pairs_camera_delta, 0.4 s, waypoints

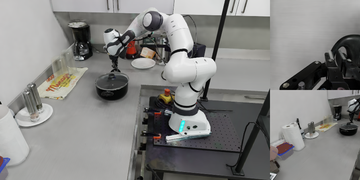R -150 -168 1615, 10 72 69, -12 70 -71, 12. Camera 844, 0 -84 -54

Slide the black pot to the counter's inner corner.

position x=-3 y=-5 z=+6 rotation rx=+0.2 ry=-0.7 rz=+0.1 grip=-12
